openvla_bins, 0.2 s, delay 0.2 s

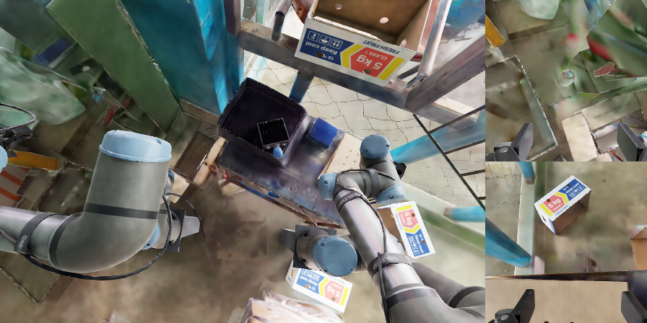R 505 83 952, 41 43 80, -50 84 -20, 87. L -690 -55 771, -5 -13 99, 75 -66 -5, 88. Camera 1626, 0 -23 -97

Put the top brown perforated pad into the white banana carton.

124 125 122 128 128 128 255 128 128 128 128 128 128 255
